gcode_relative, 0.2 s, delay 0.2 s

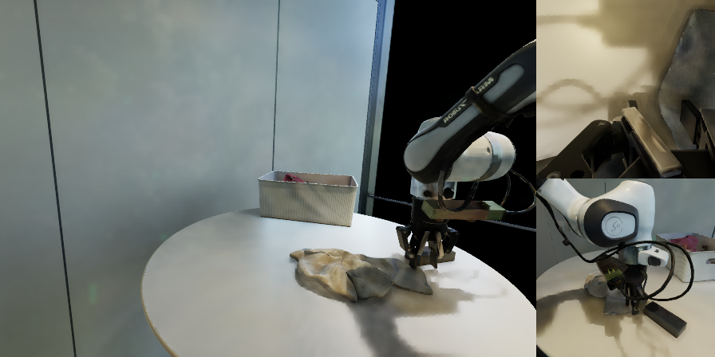R 266 -249 26, 0 -1 -100, 68 74 -1, 42. Camera 110 407 315, 74 -66 -16, -66 -75 3

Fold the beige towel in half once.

G91 G1 X-0.1 Y-0.3 Z0.4 A-0.1 B-0.2 C0.2 S0.0
